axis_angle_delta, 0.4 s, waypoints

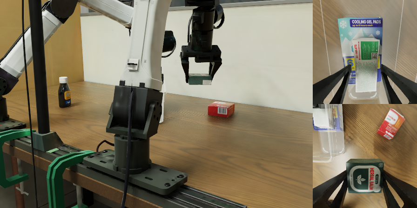R 392 -160 143, 21 15 -97, 62 -79 1, 62. L 445 70 63, 25 15 -96, 60 -80 3, 61. Camera -391 -601 271, 78 59 -22, 60 -80 0

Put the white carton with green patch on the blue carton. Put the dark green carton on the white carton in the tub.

right position: 0.4 1.0 0.1; rotation: 0.27 -0.14 -0.95 0.3; gripper: 4.8
left position: 0.9 -0.7 10.3; rotation: -0.68 -0.73 -0.04 2.5; gripper: 6.2
